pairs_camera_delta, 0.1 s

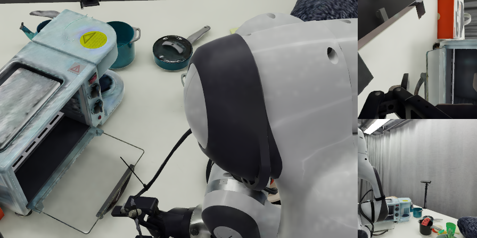R -106 208 949, -86 9 50, -39 -74 -54, 88. Camera 955, 0 -65 -76

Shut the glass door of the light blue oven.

position x=-36 y=+0 z=+21 rotation rx=+1.7 ry=-1.7 rz=+0.8
